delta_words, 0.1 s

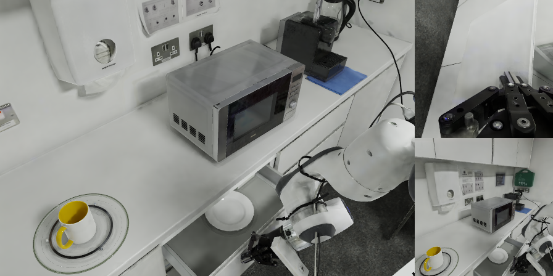R 112 944 515, -74 67 -4, -63 -68 39, 0. Camera 862, 0 66 75, 100 0 0

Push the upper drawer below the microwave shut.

R left 55 down 12 away 63 tipaway 6 cw 8 tipleft 6
